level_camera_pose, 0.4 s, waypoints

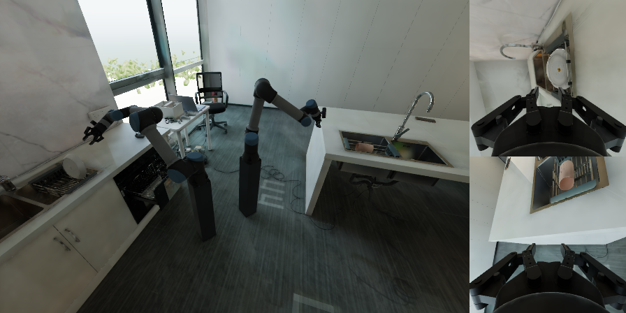R 767 700 1528, 57 75 34, -23 54 -81, 57. L -1098 686 1194, -39 42 -82, 24 91 35, 45. Camera 861, 0 57 82, 100 0 0
R692675632557575534477554419057 L226672549461542418524591535045

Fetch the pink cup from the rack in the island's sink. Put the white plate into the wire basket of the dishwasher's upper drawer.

R729684615569568524454567442046 L212679538462541417522591534045
